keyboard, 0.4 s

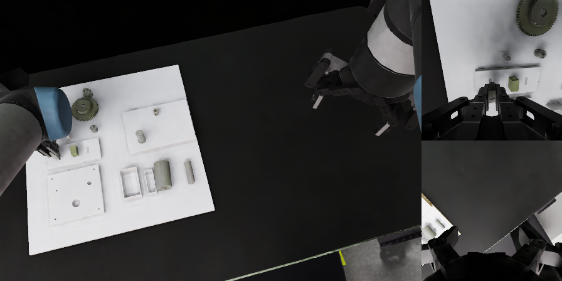R 198 453 245, -1 100 1, 89 2 -45, 85. L -343 706 300, 24 97 -10, 95 -20 26, 9. Camera 760, 0 91 41, 100 0 0

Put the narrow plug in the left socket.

L> f3 w2 x9
